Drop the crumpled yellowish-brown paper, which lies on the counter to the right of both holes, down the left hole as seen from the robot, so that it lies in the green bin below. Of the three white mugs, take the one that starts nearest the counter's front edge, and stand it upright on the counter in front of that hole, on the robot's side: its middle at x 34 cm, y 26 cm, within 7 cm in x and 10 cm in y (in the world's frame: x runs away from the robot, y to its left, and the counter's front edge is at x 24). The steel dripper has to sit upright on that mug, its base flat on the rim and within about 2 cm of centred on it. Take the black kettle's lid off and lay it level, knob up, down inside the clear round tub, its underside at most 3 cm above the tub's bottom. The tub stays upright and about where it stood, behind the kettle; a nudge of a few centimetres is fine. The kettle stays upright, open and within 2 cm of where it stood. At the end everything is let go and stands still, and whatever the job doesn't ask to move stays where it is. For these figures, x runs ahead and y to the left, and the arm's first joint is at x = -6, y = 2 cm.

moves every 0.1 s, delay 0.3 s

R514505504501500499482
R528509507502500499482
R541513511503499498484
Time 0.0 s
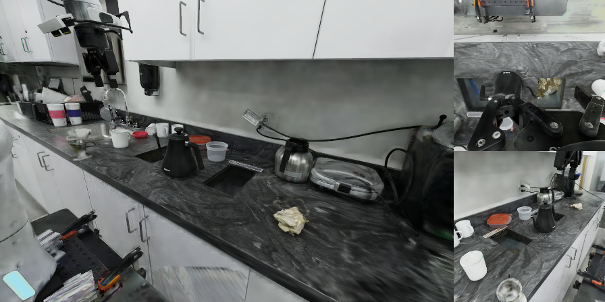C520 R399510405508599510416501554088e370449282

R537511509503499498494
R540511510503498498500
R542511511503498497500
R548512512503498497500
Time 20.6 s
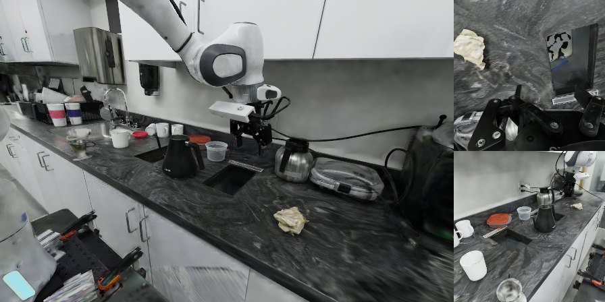C520 R523551385516597517432498573088e413444326

R532509462496503505500
R532509462496503505500
R533509462496503506500
R533509462495503506500
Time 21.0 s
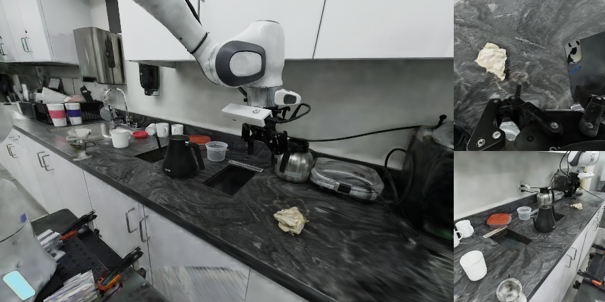C520 R530553373512599511437499578088e418446326

R532508465496503505500
R525506475497501504500
R522505480498500503500
R519504483498500503500
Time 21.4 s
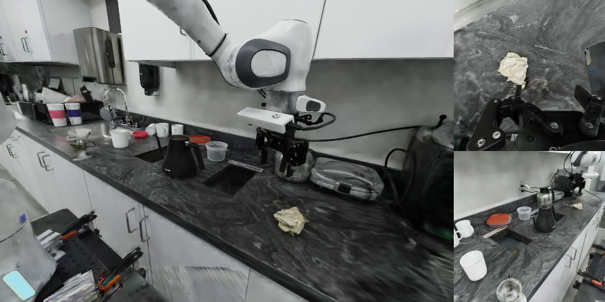C520 R539556359506600505443499582088e426450327

R517503484498499502500
R516502486498499502500
R514502488
R512501491499499502500
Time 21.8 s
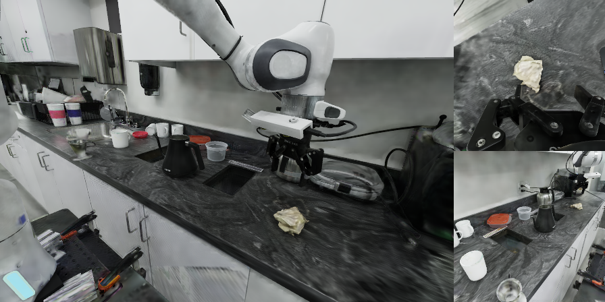C520 R544558352503600503447499584088e431452328

R511501492
R510501492
R510501492500498501500
R509501493
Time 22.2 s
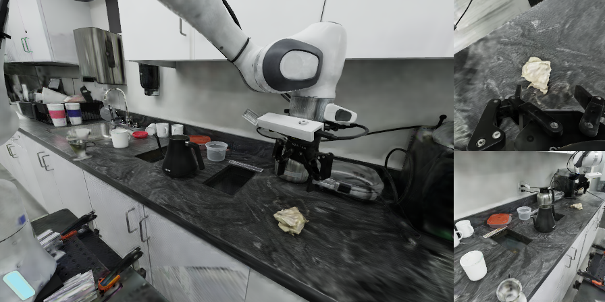C520 R546558349501600501448500585088e434454328

R508500495
R506500498
R505499500
R503499501
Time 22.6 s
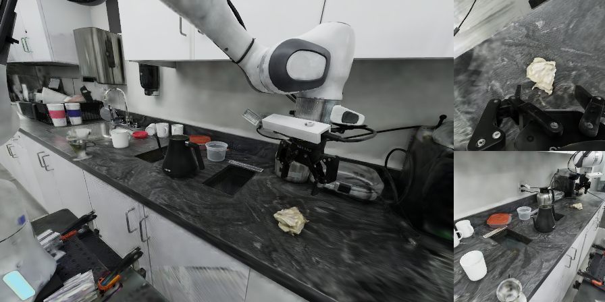C520 R548559347500600500449500586088e435455328

R503499501500497500500
R503499501
R503499501
R502500501
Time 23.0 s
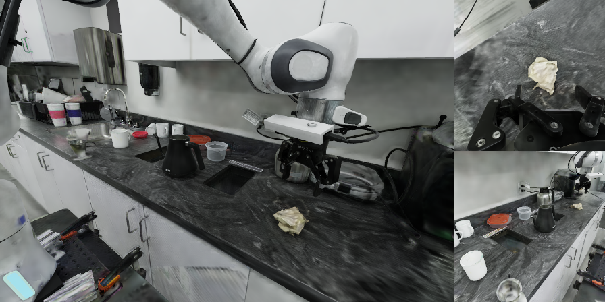C520 R549559346500600500449500586088e436456328

hold
R500500502
R499500502
R499500503
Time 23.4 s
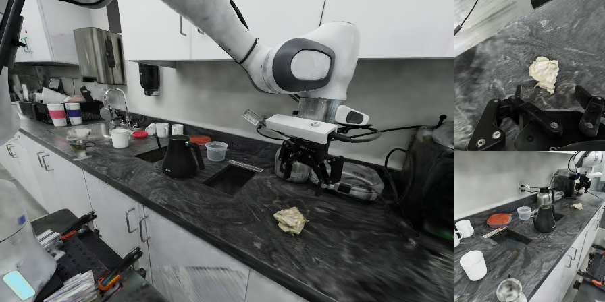C520 R550559346500600500447500585088e436456328

R499500502
hold
hold
hold
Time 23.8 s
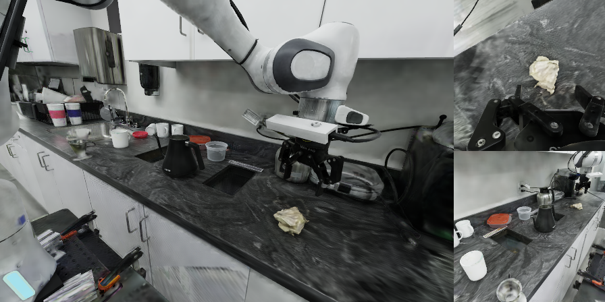C520 R550559346500600499447501585088e437456329

R500515502501499500500
R500530504501498500500
R501537504501497500500
R503546505501496499500
R504549505501496498500
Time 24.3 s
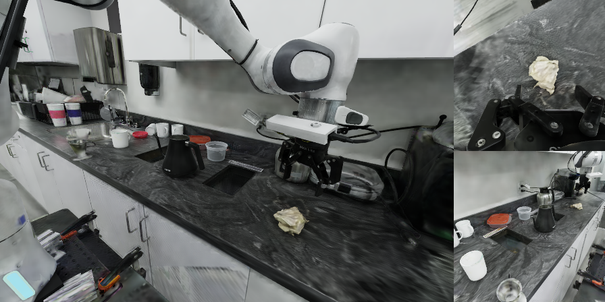C520 R550560346499600500447500585088e437457329

R504541505501497498500
R503537504501498498500
R502531503502499497500
R502527503502499497500
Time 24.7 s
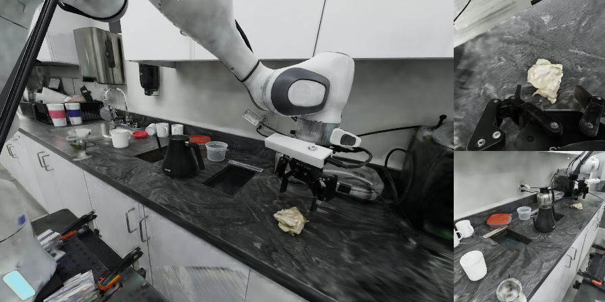C520 R550574347497600499444499583088e442461331

R501519502502499497500
R501517502502499498500
R501514502502499497500
R501514502502499497500
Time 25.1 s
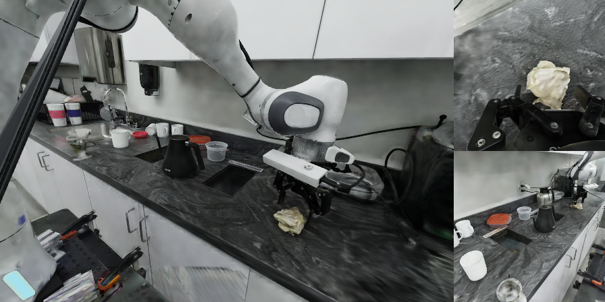C520 R550581347497600499443500582088e445464333

R501513502502499497500
R500513502502500498500
R500513501502500498500
R501512501502500498500
